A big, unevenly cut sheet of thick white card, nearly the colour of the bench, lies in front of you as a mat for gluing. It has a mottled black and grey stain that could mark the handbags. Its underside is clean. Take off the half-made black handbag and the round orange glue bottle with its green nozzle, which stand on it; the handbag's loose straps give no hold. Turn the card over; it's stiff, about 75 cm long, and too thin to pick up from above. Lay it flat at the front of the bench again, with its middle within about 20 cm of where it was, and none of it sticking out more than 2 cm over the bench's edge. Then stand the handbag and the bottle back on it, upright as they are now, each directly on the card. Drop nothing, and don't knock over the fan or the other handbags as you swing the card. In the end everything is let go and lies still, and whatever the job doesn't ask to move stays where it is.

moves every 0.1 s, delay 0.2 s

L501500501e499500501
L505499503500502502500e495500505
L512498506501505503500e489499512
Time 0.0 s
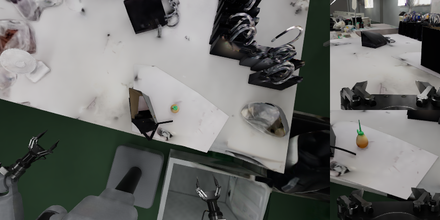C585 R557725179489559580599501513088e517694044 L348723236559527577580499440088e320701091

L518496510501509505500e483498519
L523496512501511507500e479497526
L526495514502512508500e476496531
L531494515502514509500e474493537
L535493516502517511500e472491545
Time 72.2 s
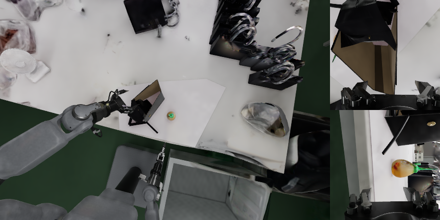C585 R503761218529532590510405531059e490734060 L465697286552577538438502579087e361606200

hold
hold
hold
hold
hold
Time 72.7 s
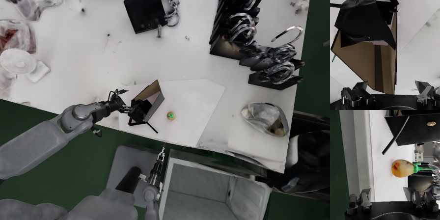C585 R503761218529532590510405531059e490734060 L465697286552577538438502579087e361606200

hold
hold
hold
hold
hold
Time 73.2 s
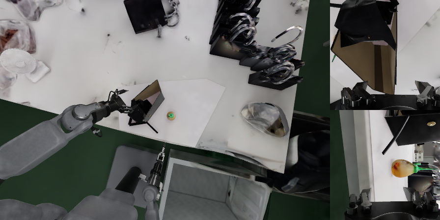C585 R503761218529532590510405531059e490734060 L465697286552577538438502579087e361606200

done
